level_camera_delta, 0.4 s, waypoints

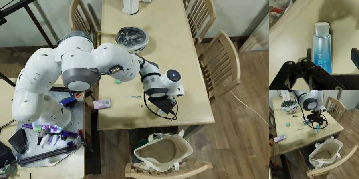R 174 1034 416, -2 100 -2, -77 0 63, 72. Camera 1111, 0 89 45, 100 0 0

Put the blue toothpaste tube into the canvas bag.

R512511506502499498501
